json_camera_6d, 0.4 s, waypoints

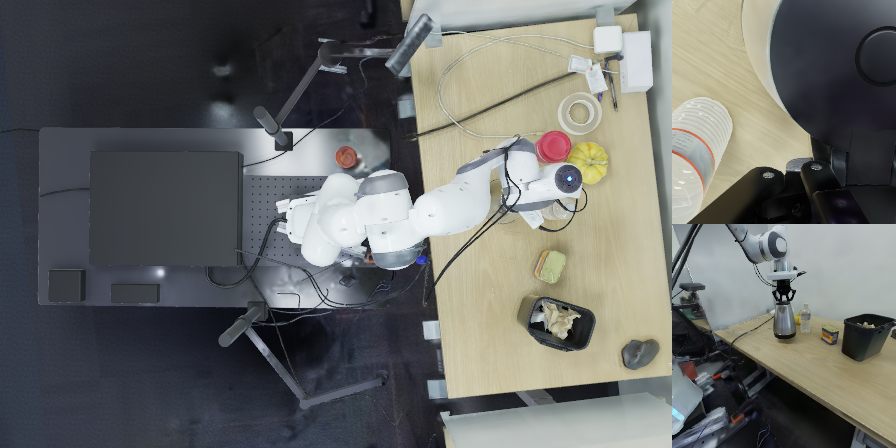R 557 -106 1790, 2 0 100, -63 -78 2, 30. Camera 1997, -2 0 -100
{"arm": {"position": [0.557, -0.106, 1.790], "rotation": [-0.775, 0.632, 0.014, -0.631, -0.775, 0.017], "gripper": 0.030}}

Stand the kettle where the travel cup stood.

{"arm": {"position": [0.490, -0.047, 1.795], "rotation": [-0.775, 0.631, 0.019, -0.631, -0.776, 0.017], "gripper": 0.000}}
